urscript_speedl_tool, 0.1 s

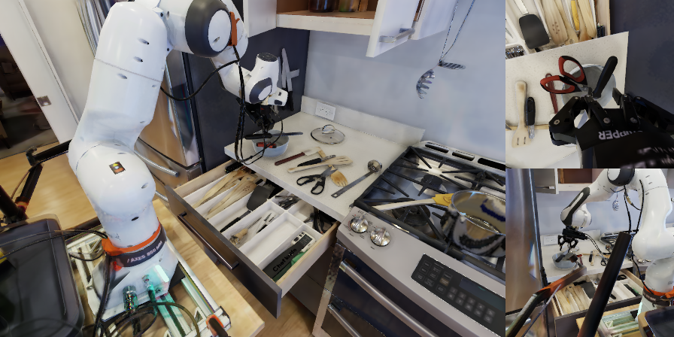R 33 505 1018, -3 94 33, -50 -30 81, 49. Camera 639, -1 58 81, 100 2 0

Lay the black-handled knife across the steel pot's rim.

speedl(in_tool([0.007, 0.029, 0.019, -0.11, -0.25, 0.52]), a=5)
rq_move(121)
